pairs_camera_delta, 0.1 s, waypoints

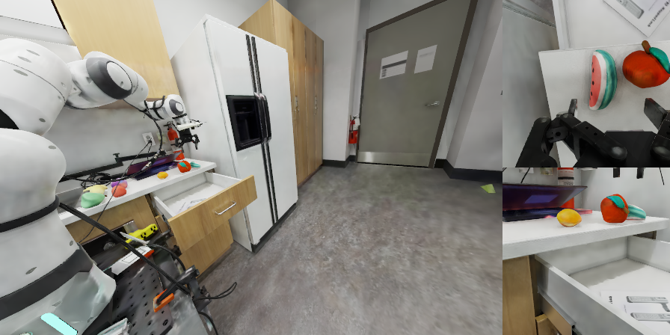R -416 -111 964, 17 93 32, -72 34 -60, 89. Camera 452, -15 -94 -31

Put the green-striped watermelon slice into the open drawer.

position x=-4 y=+2 z=+5 rotation rx=-0.5 ry=+0.2 rz=+1.1 grip=-1
